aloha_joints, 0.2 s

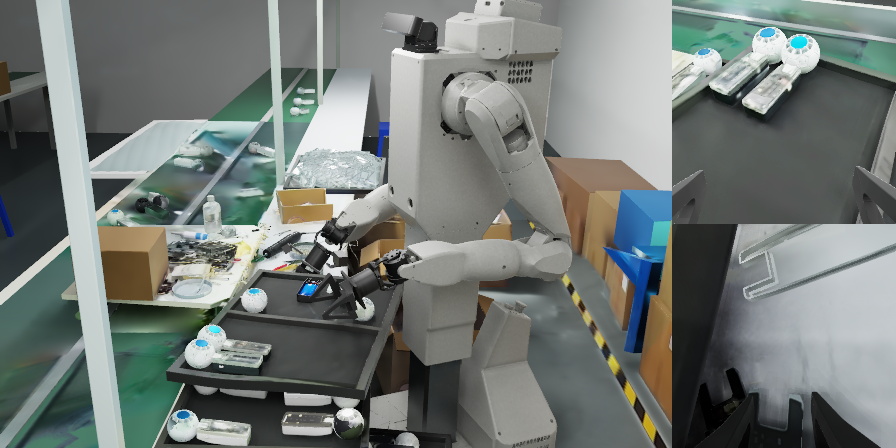R joints 21 -28 24 116 -69 -17 -48, 399 -155 19, 64 7 -76, -33 -87 -36, 36. L joints -30 4 2 -125 4 26 1, 455 241 163, 93 -2 -36, -3 -100 -1, 89. Camera 936 1632 907, -33 -88 -34, -94 35 0
[-0.523, 0.071, 0.044, -2.181, 0.062, 0.461, 0.018, 0.99, 0.361, -0.491, 0.424, 2.032, -1.202, -0.290, -0.836, 0.39]

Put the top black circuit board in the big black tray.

[-0.523, 0.071, 0.044, -2.181, 0.062, 0.461, 0.018, 0.99, 0.374, -0.464, 0.400, 2.022, -1.185, -0.309, -0.829, 0.00]
